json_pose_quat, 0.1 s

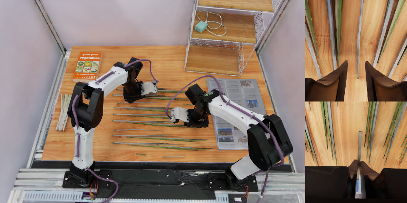R 233 -176 56, 2 17 -98, 100 1 2, 3. L 384 141 35, 5 -18 -98, -100 -7 -4, 24. Camera -168 8 960, 50 2 -86, 2 -100 -2
{"right": {"position": [0.233, -0.176, 0.056], "rotation": [0.055, -0.700, -0.709, -0.069], "gripper": 0.003}, "left": {"position": [0.384, 0.141, 0.035], "rotation": [0.048, 0.726, -0.682, 0.081], "gripper": 0.024}}

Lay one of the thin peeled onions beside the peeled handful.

{"right": {"position": [0.225, -0.187, 0.064], "rotation": [0.061, -0.701, -0.708, -0.054], "gripper": 0.001}}
